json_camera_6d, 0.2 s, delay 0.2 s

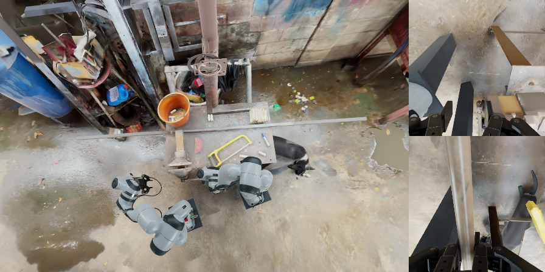R 133 354 1822, 46 23 86, -8 -95 30, 18. L -412 373 1643, 43 22 88, -7 -96 27, 49. Camera 1889, -6 -28 -96
{"right": {"position": [0.133, 0.354, 1.822], "rotation": [-0.885, 0.209, 0.416, -0.082, -0.949, 0.303], "gripper": 0.018}, "left": {"position": [-0.412, 0.373, 1.643], "rotation": [-0.899, 0.174, 0.401, -0.066, -0.960, 0.271], "gripper": 0.049}}

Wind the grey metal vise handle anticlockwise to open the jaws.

{"right": {"position": [0.105, 0.325, 1.727], "rotation": [-0.900, 0.210, 0.382, -0.101, -0.953, 0.286], "gripper": 0.000}, "left": {"position": [-0.420, 0.356, 1.561], "rotation": [-0.939, 0.185, 0.292, -0.099, -0.953, 0.287], "gripper": 0.050}}
